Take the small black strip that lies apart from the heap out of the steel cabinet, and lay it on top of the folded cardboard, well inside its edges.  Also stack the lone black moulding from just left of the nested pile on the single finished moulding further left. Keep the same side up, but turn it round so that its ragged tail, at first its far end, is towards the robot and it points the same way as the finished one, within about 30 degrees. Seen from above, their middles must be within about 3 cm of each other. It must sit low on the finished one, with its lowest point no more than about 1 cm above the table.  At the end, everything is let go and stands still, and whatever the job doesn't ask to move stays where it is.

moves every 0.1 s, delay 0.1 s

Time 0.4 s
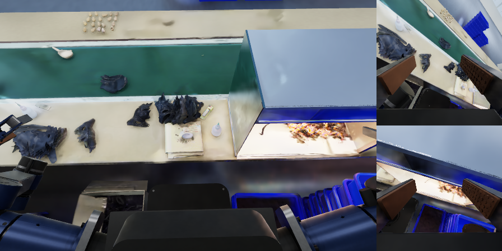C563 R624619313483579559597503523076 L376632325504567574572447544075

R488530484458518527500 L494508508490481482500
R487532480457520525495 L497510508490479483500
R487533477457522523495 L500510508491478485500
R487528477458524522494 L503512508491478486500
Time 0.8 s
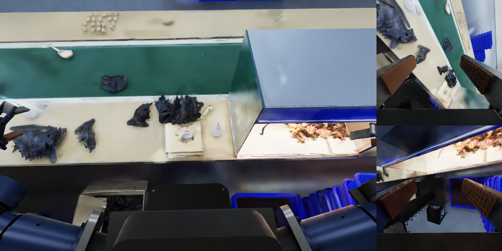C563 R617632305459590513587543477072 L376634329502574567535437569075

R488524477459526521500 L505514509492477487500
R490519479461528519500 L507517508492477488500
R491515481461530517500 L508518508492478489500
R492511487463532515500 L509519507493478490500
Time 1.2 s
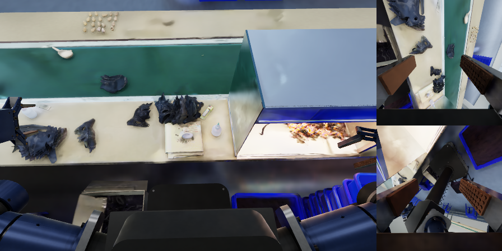C563 R612641296433573486552533421070 L379641334496581558492442581075

R493509491463533513500 L511519507494478490500
R493509498463532513495 L512520507494478490500
R493511504463533512495 L512520507494477491500
R490516510461534512495 L514521507495476491500
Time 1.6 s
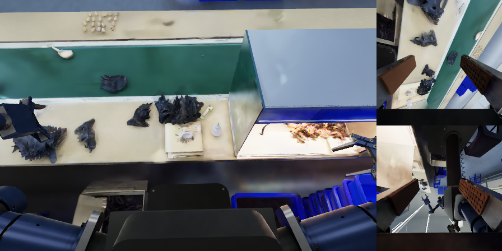C563 R607644296414550491502486401066 L385649337491587549452453575075

R488519515461533513500 L514520508496476491500
R486523519461532517500 L515520509495475491500
R484526522463532520500 L516521510495474491500
R483527525464532524500 L518522511495472491500
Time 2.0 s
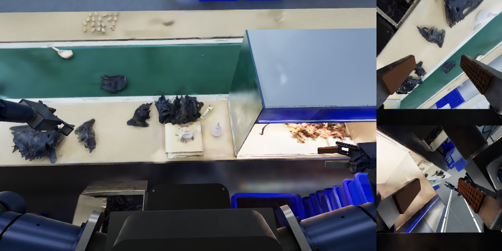C563 R601653304405528515469431435064 L391658342487591539419468549075

R484527527466533527500 L519522512495470491500
R488526530469532530495 L521523514495468491500
R491525531471531531495 L523525515495465490500
R495526533473531533495 L524528517494462490500
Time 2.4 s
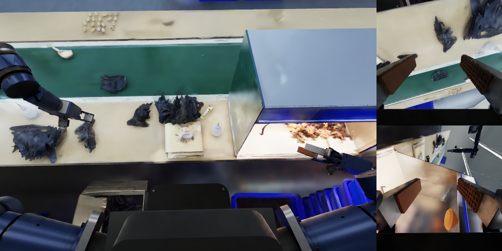C563 R595663318415504553489401490060 L400668348486596525401485500075

R499526534475532535500 L525529518493460490500
R502528533477531537500 L526530518494460491500
R504530532478530539500 L525531519494459492500
R503534531479529540500 L523532520494459492500
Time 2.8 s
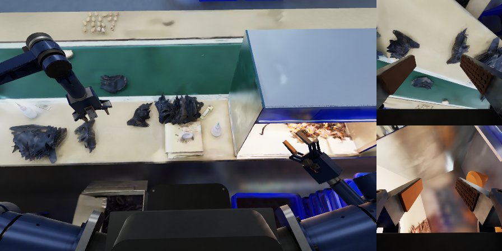C563 R596674333452492587547414519059 L411681357491599508421498439075

R501537529480528540500 L523532521495458493500
R494542530481526542495 L523533521496457495500
R489546531481525543495 L522533520497458496500
R487542530484520537495 L521529516499464497500
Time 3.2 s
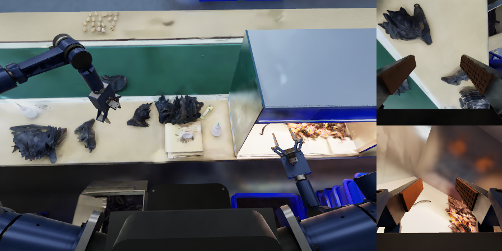C563 R596692347494506600594466508055 L421695367499600499477499403075

R486537529487516531500 L519525513500470498500
R491525521492511520500 L513516508501482500500
R495513514496506511500 L508508503501491501500
R498507507498502505500 L504503501500496500500
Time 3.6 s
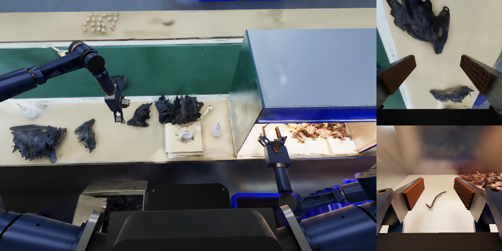C563 R593704356508520598600500492053 L427702371500600500510500401075

R499502502
hold
hold
hold
R501507505 L500508499500500500490
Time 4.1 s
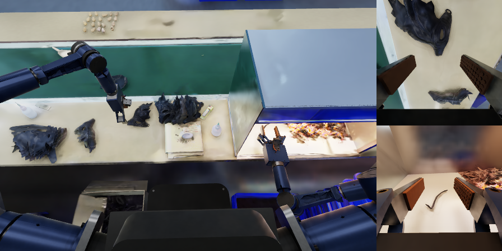C563 R593704357507520598600501493053 L428703371501600500511500401075

R503511510 L500516498500500500490
R503515514500500500491 L499524497500500500482
R504520517500500500491 L499530497500500500489
R502517512500500500493 L499525498500500500492
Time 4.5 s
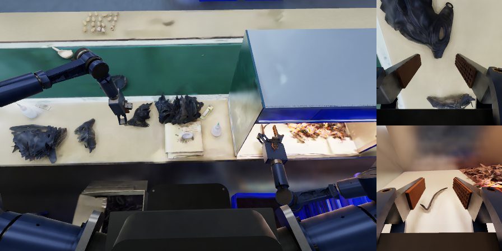C563 R594711362507521598600501493045 L428712370501600500510500401055

R500512506 L500519499
R499508502 L500513499
R500505501 L500508499
R500503501499500500460 L500504500500500501460
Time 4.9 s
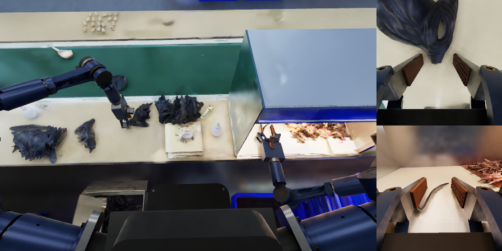C563 R594714364507520598600500493044 L428718370501600500511500401054

R500501500500500500460 L500501500500500501460
R501501501500500500468 L500500500500500500460
R500500501499500500488 L499500500500500500472
R500501500499500500492 L500500500500500500472
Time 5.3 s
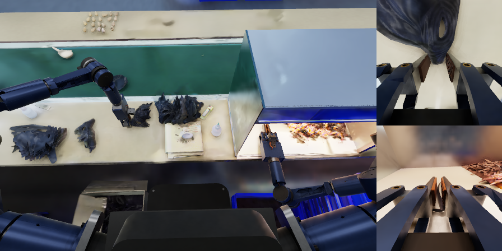C563 R594714364507520598600501493008 L428719370500600501511500401028

R500501500500500500492 L500500500500500500472
R500501500500500499492
hold
hold
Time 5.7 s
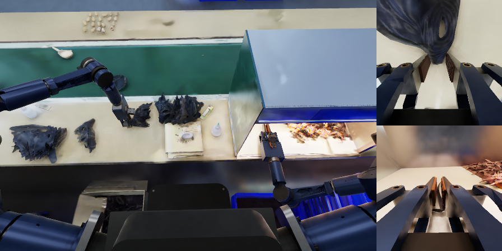C563 R594714364506520598600501493008 L428719370500600501511500401028

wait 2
R500496499 L499496500
R500490497 L499492500
R495486485500499500493 L496484500500502500490
R490483474500497500493 L493477499500503500490
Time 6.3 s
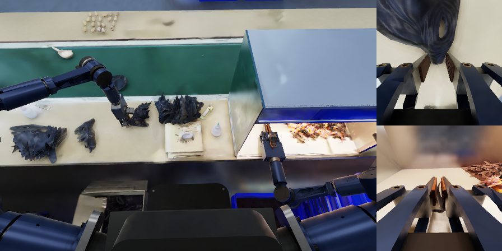C563 R593710361506520598600500494007 L426715369500600500510500400028

R485488461500494501493 L486475501500512500490
R482492452501492501493 L479476503500521500490
R480495447500492500493 L477479503500524499490
R478496443500491500493 L476482503500527499490
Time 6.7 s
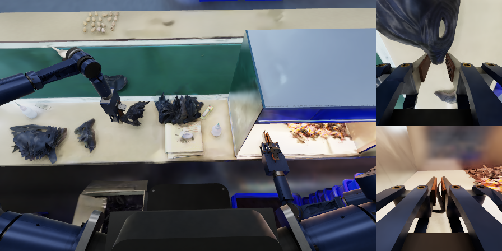C563 R586705342495519598600501505007 L419705370500600500481500402028

R472497444500490500493 L476487503500528500490
R467498446500489500493 L477491504501528500490
R458498455501487500493 L479494503501528500490
R450498464501486500493 L479496502500527500490
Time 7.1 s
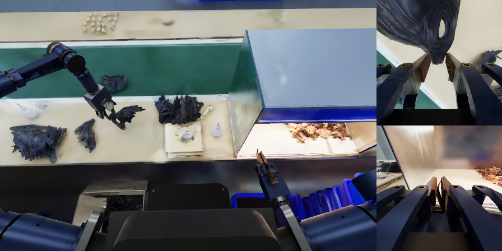C563 R570703319477517596597501523007 L409701371500600501439501421028

R444499479501486501493 L480498502500527500490
R440500491501486501493 L480500503500528500490
R440499503501488500493 L480500502500528500490
R442500512501490500493 L480500502500528500490
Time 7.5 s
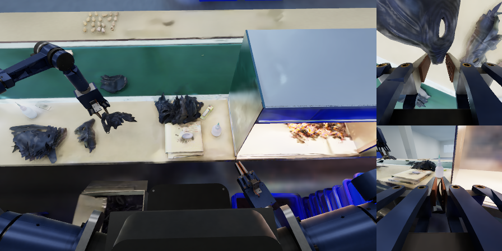C563 R545703313457516589590501543007 L400700372500600501410501456028

R444500519501492501493 L481500502500528500490
R447500523501493501494 L481500502500527500490
R450500527501495501494 L481500502500527500490
R452501530501497501494 L481500502500528500490
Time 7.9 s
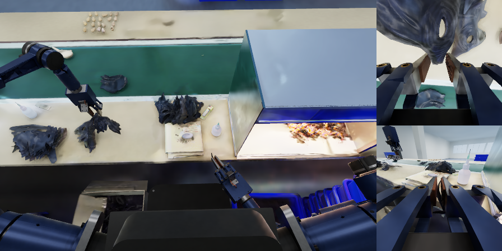C563 R522704322448515584585501552006 L392700372500600500400500500028

R453501531501497501494 L481502502500528499490
R455501533 L481503502500527497490
R456500532501498500494 L482506501499526494490
R457500531 L483508501498525492490
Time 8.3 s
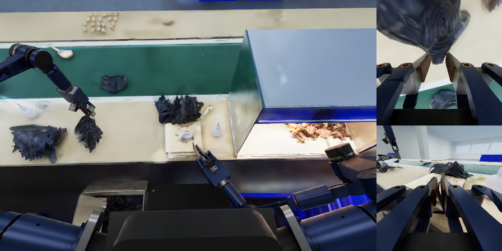C563 R503706336445515582583501555006 L385701373505600499410505543028

R465500526 L486509501497519491490
R470499520501498500494 L489510501496513491490
R480500513 L493508500497508493490
R489500509 L496505500499505496490
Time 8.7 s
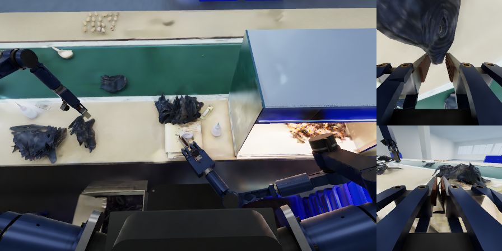C563 R490706345444513581582500557006 L379705374517598492424518562028

R494500504 L499502500500503498490
R498500501
hold
hold
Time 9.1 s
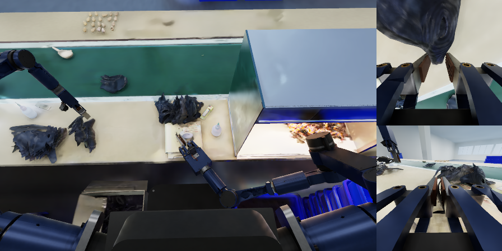C563 R489706346444514581582500557006 L379705374519598492426519564028

R499502500 L500505500
R500505500 L500510500
R500508500 L500516499
R500510500 L500519499
R500507500 L500515499
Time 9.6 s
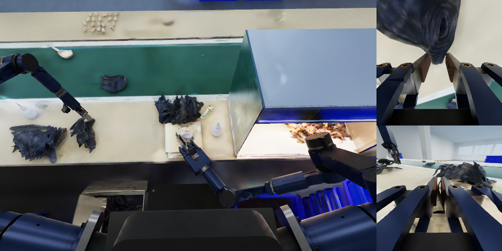C563 R489709346444513581582500557006 L379712374519598492426519564028

R500504500 L500509499
L500504500
hold
hold
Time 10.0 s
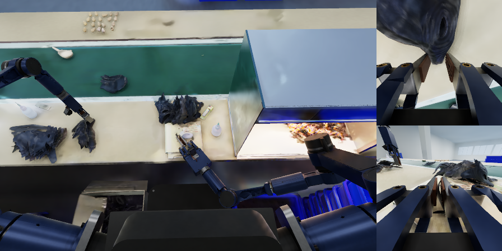C563 R489710346444513581582500557006 L379714374519598492426519564028

hold
R499500500500500500517 L500500500500500500518
R500500500500500500517 L500500500500500500518
R500500500500500500514 L500500500500500500516
L500500500500500500505
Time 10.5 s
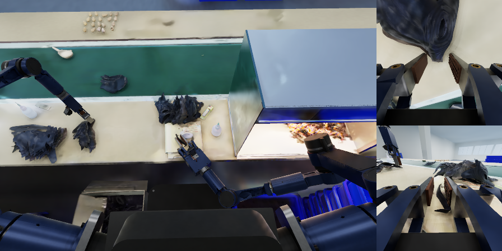C563 R489710346443513581582500557021 L379714374519598492426519564044

hold
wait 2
R502495497 L501493501
R504489494 L501486501
R512485482499500500509 L501473500500500500506
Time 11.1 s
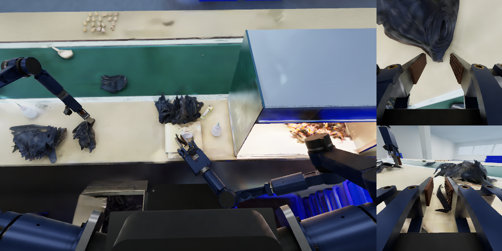C563 R489707345443513581582500557021 L379712373519598491426520564044

R520482471500500500509 L500463499500500500506
R525485465500500500517 L496460494500500500523
R528487461499500500512 L492460488500500500520
R521492471499500500512 L493471490501499500521
